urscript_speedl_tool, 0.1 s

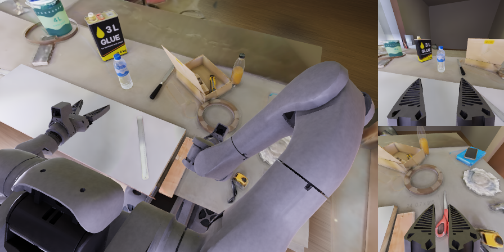R 138 764 405, 32 81 49, 84 0 -54, 43. L -413 691 572, 21 36 91, 97 0 -22, 119. Camera 836, 0 83 56, 100 -1 0

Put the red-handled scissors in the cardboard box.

speedl(in_tool([-0.008, 0.017, 0.010, -0.03, 0.00, 0.02]), a=5) # right
rq_move(162) # right
speedl(in_tool([0.000, 0.000, 0.000, 0.00, 0.00, 0.00]), a=5) # left
rq_move(2) # left
